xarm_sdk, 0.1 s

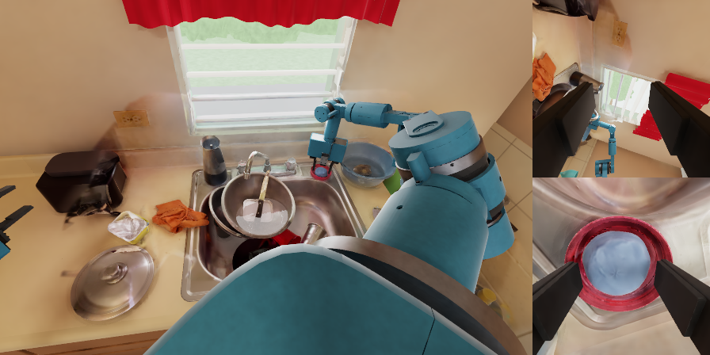R 357 -826 32, 0 0 -100, 92 38 0, 59. L 639 23 351, 47 -87 -17, 30 -2 95, 45. Base. Head -50 45. Camera 40 -47 765, 44 -55 -71, -76 -65 3
right.set_servo_cartesian([357.2, -826.4, 31.6, -179.7, 0.2, 112.4])
right.set_gripper_position(699)
left.set_servo_cartesian([639.5, 22.6, 350.7, 100.1, 14.6, 30.9])
left.set_gripper_position(527)
base.move(0.0, 0.0, 0.0)
head.move(-49.8, 45.0)

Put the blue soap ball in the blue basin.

right.set_servo_cartesian([356.9, -826.3, 23.9, -179.7, 0.2, 112.4])
right.set_gripper_position(704)
left.set_servo_cartesian([639.5, 22.8, 350.7, 100.0, 14.6, 30.8])
left.set_gripper_position(529)
